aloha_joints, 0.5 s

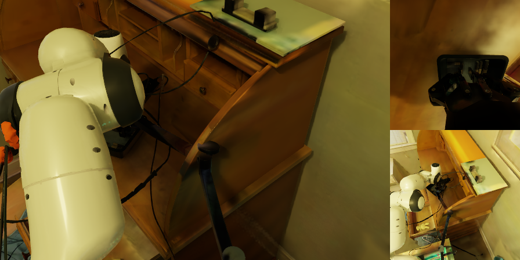R joints -20 53 -12 -77 12 129 -65, 646 -349 214, -1 0 -100, -52 85 1, 23. Camera -191 6 1026, 58 -45 -68, -61 -79 -1
[-0.342, 0.931, -0.207, -1.337, 0.215, 2.257, -1.138, 0.28]

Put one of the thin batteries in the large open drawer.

[-0.348, 0.978, -0.202, -1.294, 0.219, 2.268, -1.138, 0.28]
